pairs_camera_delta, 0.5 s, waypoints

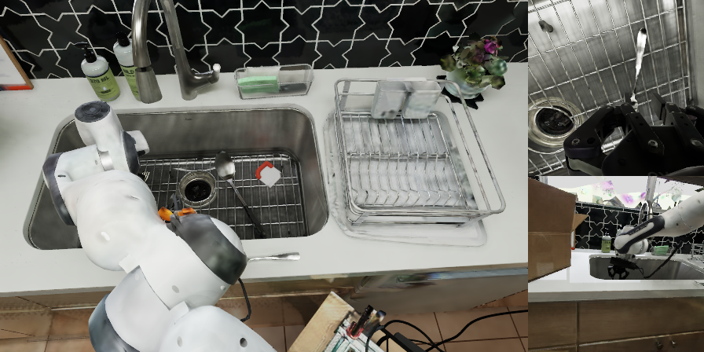R -407 32 994, -15 49 86, -96 -29 0, 35. Camera 741, 1 -52 -86

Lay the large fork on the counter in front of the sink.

position x=-8 y=+2 z=+3 rotation rx=-0.1 ry=+3.6 rz=+0.4 grip=-1
